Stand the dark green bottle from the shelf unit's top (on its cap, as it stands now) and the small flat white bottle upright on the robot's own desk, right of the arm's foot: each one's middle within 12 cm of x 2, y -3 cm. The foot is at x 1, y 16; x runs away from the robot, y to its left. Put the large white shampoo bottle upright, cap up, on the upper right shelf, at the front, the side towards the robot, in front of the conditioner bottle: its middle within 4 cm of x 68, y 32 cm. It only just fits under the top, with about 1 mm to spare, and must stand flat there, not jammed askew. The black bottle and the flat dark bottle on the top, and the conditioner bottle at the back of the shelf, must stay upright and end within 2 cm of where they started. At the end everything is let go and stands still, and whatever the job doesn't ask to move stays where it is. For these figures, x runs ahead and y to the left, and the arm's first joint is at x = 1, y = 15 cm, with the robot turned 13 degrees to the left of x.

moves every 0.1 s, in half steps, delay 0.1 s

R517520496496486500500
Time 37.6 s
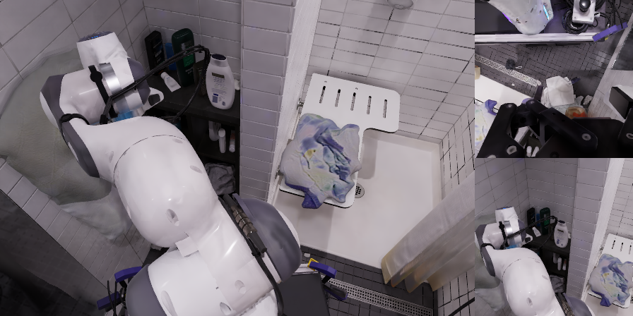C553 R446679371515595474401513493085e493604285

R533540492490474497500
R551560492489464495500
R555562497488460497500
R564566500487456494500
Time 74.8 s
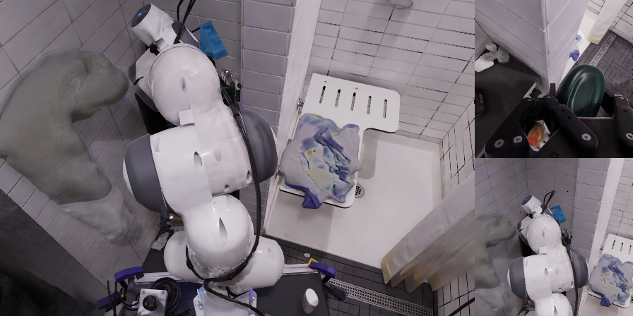C553 R495682442555583512521500402055e487598321

R554518404500552502490
R553518400500552502490
R549518399500550500490
R541520396500550500490
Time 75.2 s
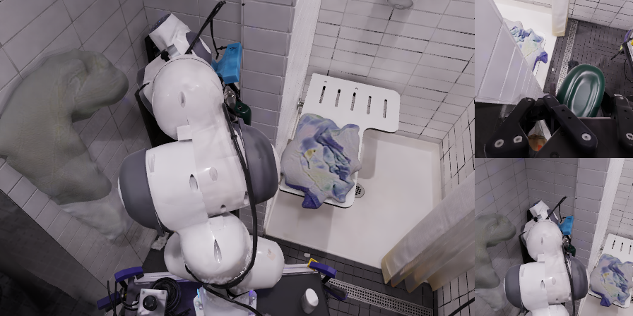C553 R507686421555583490482500402055e487598313

R537522394500552502490
R535520394500552502490
R533520395500552500490
R527522393500552500490
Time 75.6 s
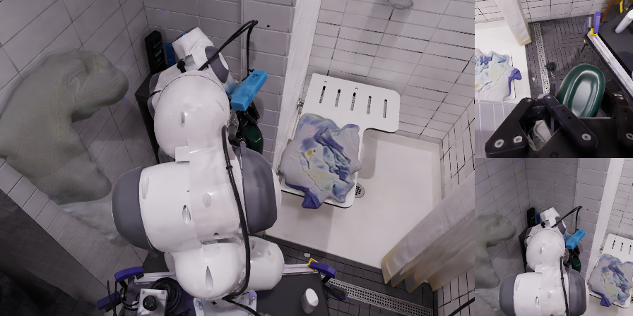C553 R514691398547583469445501417055e486599305

R525522394500552502490
R525520396500552502490
R523522398500552502490
R519522398500550502490
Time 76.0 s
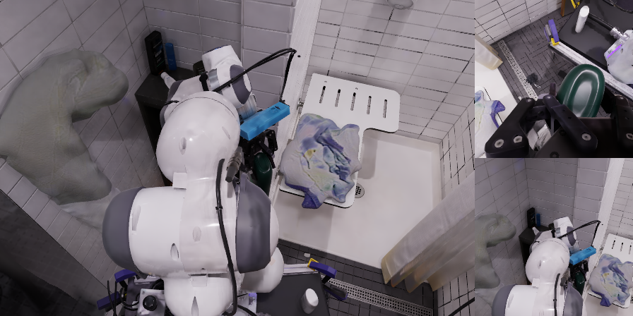C553 R520696376531583453416501445055e484601295

R516522399500550502490
R516522401500552500490
R518522403500552500490e463522459
R518524403500552502490e458524463
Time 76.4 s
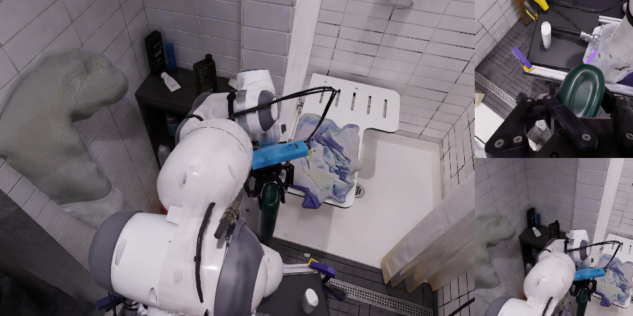C553 R524701354511583445402501482055e479605286

R516524403502552502490
R518524405502550502490
R520524406500550500490
R519530412500546500490
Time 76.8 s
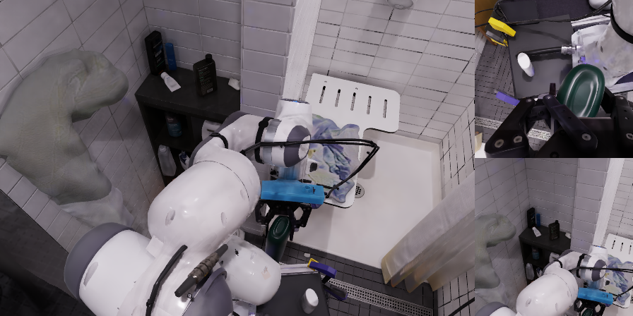C553 R528707334489583445402501521055e470609281

R518536420500542502490
R514544437500532500490
R512550449500522500490
R507550473500512500490
